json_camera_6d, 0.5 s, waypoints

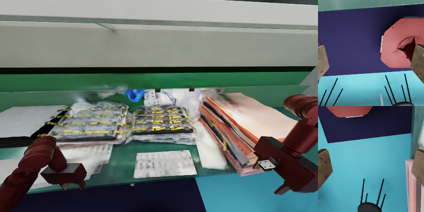R 417 277 342, -4 92 39, 6 -39 92, 74. L -422 400 444, 1 92 40, 100 -1 0, 74. Base. Head 0 36. Camera 699, 1 -82 -57
{"right": {"position": [0.417, 0.277, 0.342], "rotation": [-0.997, -0.060, 0.042, 0.062, -0.391, 0.918], "gripper": 0.074}, "left": {"position": [-0.422, 0.400, 0.444], "rotation": [-0.008, -0.400, 0.916, 1.000, -0.012, 0.003], "gripper": 0.074}, "base": [0.000, 0.000, 0.000], "head": [0.000, 0.630]}

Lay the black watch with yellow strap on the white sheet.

{"right": {"position": [0.416, 0.277, 0.342], "rotation": [-0.997, -0.059, 0.043, 0.062, -0.390, 0.919], "gripper": 0.074}, "left": {"position": [-0.422, 0.400, 0.444], "rotation": [-0.007, -0.400, 0.917, 1.000, -0.012, 0.003], "gripper": 0.074}, "base": [0.022, 0.012, 0.033], "head": [0.000, 0.631]}
